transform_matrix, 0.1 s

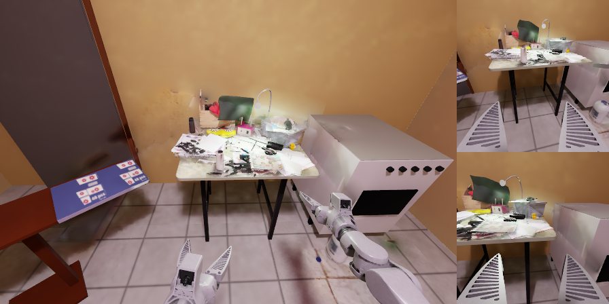R 620 -343 60, 95 -4 -31, -4 -100 0, 119. L 350 89 100, 90 -12 -42, -13 -99 0, 119. Base. Camera 49 31 648, 83 1 -55, 3 -100 2
right matrix: 0.308 -0.039 0.951 0.620 -0.010 -0.999 -0.038 -0.343 0.951 0.002 -0.308 0.060; gripper: 0.119
left matrix: 0.420 -0.127 0.899 0.350 -0.050 -0.992 -0.117 0.089 0.906 0.004 -0.423 0.100; gripper: 0.119
base: 0.000 0.000 0.000

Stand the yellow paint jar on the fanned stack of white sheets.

right matrix: 0.306 -0.039 0.951 0.620 -0.008 -0.999 -0.039 -0.343 0.952 0.004 -0.306 0.060
left matrix: 0.420 -0.126 0.899 0.351 -0.051 -0.992 -0.116 0.089 0.906 0.003 -0.423 0.100
base: 0.010 0.002 -0.002
